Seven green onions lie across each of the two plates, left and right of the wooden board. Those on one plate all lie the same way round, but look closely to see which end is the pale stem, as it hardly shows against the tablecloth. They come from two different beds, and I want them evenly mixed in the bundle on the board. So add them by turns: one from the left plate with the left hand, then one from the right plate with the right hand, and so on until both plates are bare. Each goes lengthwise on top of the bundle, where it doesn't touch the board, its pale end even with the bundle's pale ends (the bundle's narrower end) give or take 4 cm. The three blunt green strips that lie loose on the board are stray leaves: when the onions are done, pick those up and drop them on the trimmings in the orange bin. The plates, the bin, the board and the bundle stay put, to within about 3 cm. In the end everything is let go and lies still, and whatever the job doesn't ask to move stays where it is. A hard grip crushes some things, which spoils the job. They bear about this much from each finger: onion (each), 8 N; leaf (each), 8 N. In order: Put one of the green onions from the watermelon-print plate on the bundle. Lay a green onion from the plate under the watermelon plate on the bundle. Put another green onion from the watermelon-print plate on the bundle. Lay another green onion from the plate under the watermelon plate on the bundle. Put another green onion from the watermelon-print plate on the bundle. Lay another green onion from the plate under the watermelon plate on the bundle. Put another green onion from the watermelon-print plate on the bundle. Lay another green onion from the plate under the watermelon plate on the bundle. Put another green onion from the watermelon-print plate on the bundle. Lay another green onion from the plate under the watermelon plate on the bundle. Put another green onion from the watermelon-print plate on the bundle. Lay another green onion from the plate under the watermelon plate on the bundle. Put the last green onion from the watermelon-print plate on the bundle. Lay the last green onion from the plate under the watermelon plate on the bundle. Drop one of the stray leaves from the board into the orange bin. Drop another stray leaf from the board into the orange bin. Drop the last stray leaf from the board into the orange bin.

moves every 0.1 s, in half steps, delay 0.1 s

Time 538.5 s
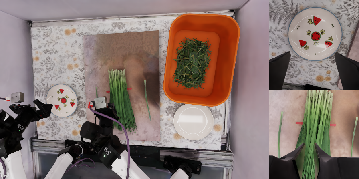C599 R439681219484569571598502520019 L355678216489583554598500520087

R378572442502512500500
R394578446502510498500
R411580450500510498500
R451574469502510496500
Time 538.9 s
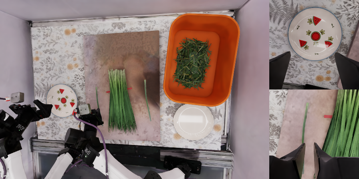C599 R418694209483569570598503520019 L355678216489583554598500520087

R481568486502510496500
R506556497504510496500
R511546505504510496500
R512546503503508494500
